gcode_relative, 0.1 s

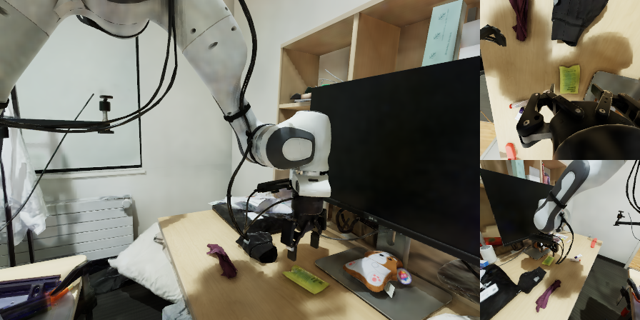R 632 -32 73, 0 0 -100, 98 21 0, 87. Camera 241 -441 387, 45 88 -15, 89 -45 2

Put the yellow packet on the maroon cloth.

G91 G1 X-1.6 Y3.2 Z-9.5 A0.1 B0.1 C0.7 S87.6
